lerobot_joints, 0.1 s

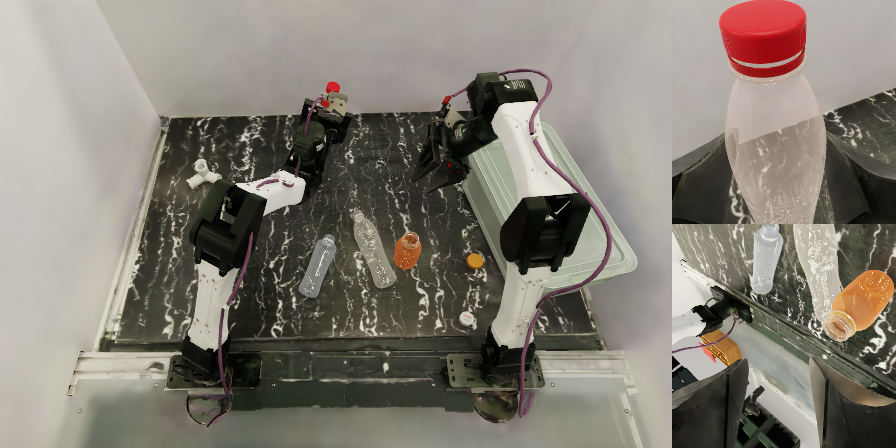R joints 5 117 121 -88 -42 9, 351 -153 236, 1 66 -75, -3 -75 -66, 47. L joints -29 125 85 45 -16 17, 588 57 206, 97 -21 8, -18 -95 -27, 60. Camera -171 19 944, 50 2 -86, 0 -100 -2
{"right_j1.pos": 5.2, "right_j2.pos": 116.8, "right_j3.pos": 120.6, "right_j4.pos": -88.4, "right_j5.pos": -41.9, "right_j6.pos": 9.4, "right_grip.pos": 54, "left_j1.pos": -28.6, "left_j2.pos": 125.5, "left_j3.pos": 84.9, "left_j4.pos": 45.4, "left_j5.pos": -15.5, "left_j6.pos": 16.6, "left_grip.pos": 69}

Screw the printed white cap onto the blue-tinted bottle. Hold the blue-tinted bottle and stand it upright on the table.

{"right_j1.pos": 4.2, "right_j2.pos": 111.7, "right_j3.pos": 114.6, "right_j4.pos": -89.3, "right_j5.pos": -37.7, "right_j6.pos": 4.5, "right_grip.pos": 55, "left_j1.pos": -30.0, "left_j2.pos": 134.1, "left_j3.pos": 97.5, "left_j4.pos": 36.7, "left_j5.pos": -17.6, "left_j6.pos": 6.0, "left_grip.pos": 62}
